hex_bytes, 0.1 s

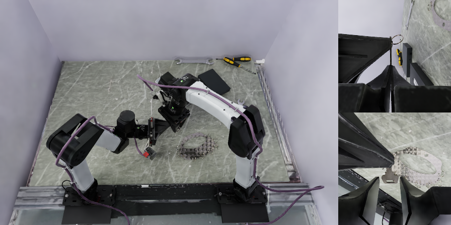R 48 819 427, -19 98 -2, 67 14 73, 31. L 17 828 438, 99 12 3, -12 99 -5, 1. Camera 957, 2 86 52, 100 -2 0

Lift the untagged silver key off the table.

7BF8397AD8438937CDA04800800800800800800FFF
